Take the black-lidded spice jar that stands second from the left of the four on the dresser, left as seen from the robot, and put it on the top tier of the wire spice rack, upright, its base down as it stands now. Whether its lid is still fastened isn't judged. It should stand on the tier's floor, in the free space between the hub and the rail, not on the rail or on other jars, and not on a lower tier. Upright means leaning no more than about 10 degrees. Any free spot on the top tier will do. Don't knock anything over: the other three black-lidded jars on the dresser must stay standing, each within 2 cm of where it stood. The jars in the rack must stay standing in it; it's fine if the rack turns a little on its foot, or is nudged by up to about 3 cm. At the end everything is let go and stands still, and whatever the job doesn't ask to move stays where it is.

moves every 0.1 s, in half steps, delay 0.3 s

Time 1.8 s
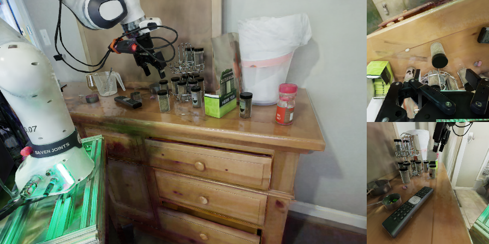C527 R467549448520595524427498568087e376436363

R501522510
R501520510
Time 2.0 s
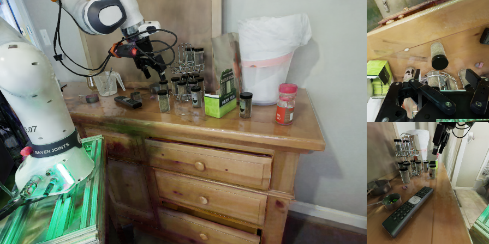C527 R467551449522595524426499568087e377435364

R503520510
R501520510501496498500
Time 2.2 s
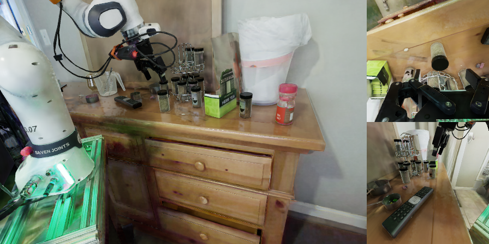C527 R467552449522594525426499568087e378435365

R500514508
R500508506
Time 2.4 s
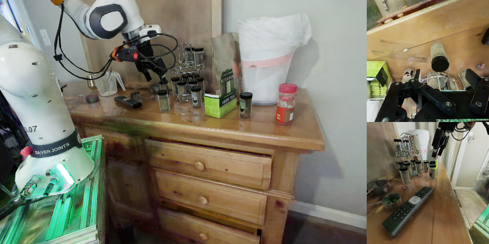C527 R468554450522594525426499568087e380434366

R499504504
hold
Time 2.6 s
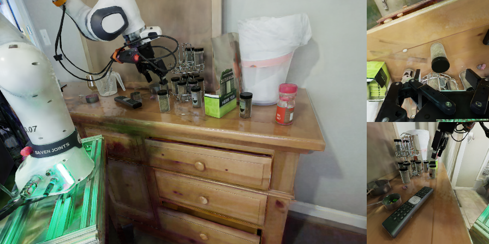C527 R468555450522594525426499567087e381434367

hold
hold
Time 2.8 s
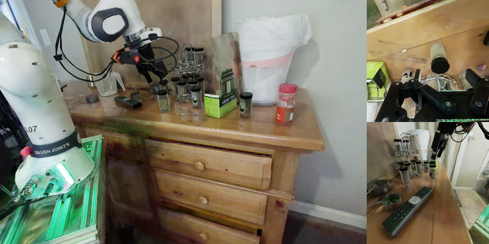C527 R468555450522594525426499567087e382434368

hold
hold
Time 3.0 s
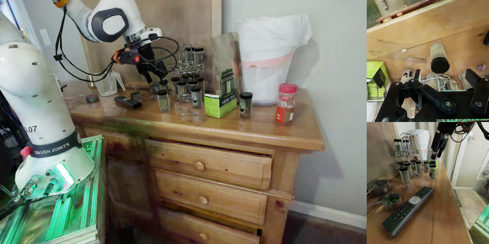C527 R468555451522594525426500567087e382434368

hold
hold
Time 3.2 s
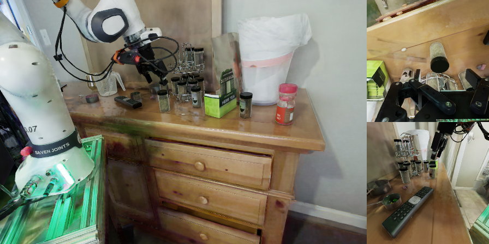C527 R468555451522594526425500566087e382434368

hold
hold
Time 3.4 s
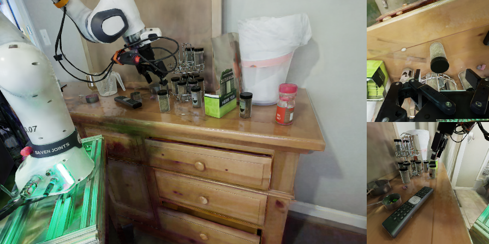C527 R468555451522594526425500566087e382434368

R503516505502500499488
R509534510502500499488
R514562515500500500490
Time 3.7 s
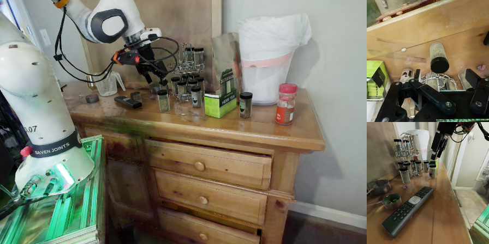C527 R468555451522594526425500566087e382434368

R518584522
R518576520
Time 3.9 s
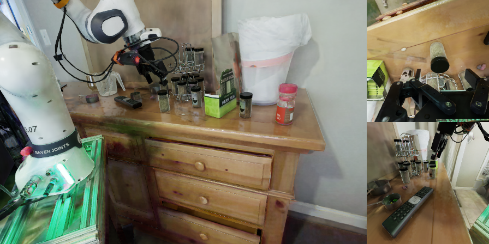C527 R468556451523594526425500566080e383433369

R522572519
R524566521
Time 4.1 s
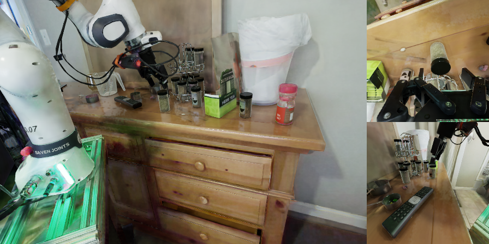C527 R469559452524593527425500566075e386433371

R526550522
R522538521
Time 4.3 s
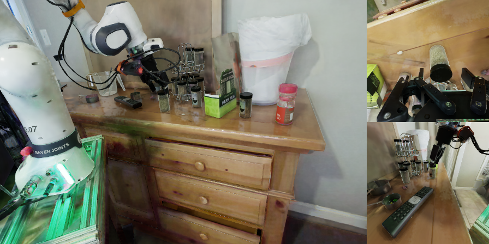C527 R469567453523594527425500566075e394432377

R519524518
R514512515
